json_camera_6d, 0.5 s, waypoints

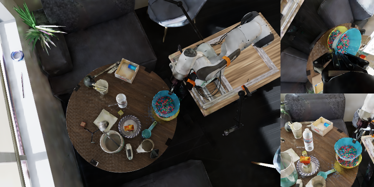R 197 -5 1383, -19 62 76, -39 67 -64, 4. Camera 1455, 1 -28 -96
{"arm": {"position": [0.197, -0.005, 1.383], "rotation": [0.901, 0.418, -0.111, -0.388, 0.667, -0.637], "gripper": 0.004}}

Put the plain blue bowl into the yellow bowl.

{"arm": {"position": [0.216, 0.005, 1.376], "rotation": [0.884, 0.452, -0.122, -0.418, 0.643, -0.642], "gripper": 0.000}}
